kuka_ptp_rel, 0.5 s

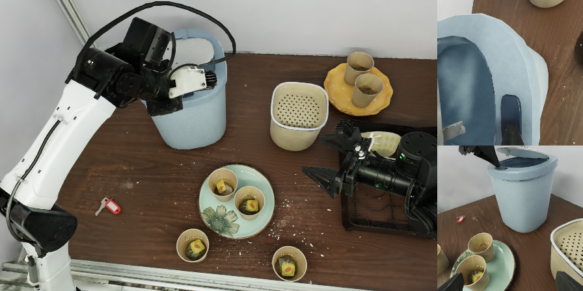R joints 27 74 43 11 -34 -3, 305 -138 232, 45 85 -28, 86 -50 -12, 86. L joints -30 118 132 -72 0 54, 434 154 264, 46 -26 -85, -89 -17 -43, 0. Camera -2 7 862, 46 8 -89, 4 -100 -7

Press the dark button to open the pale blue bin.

R: PTP_REL {A1 4.09, A2 -13.76, A3 -19.29, A4 -5.66, A5 -7.06, A6 -14.64}
R: GRIP(84.7)
L: PTP_REL {A1 -0.09, A2 -4.46, A3 -1.52, A4 5.15, A5 0.97, A6 -7.25}
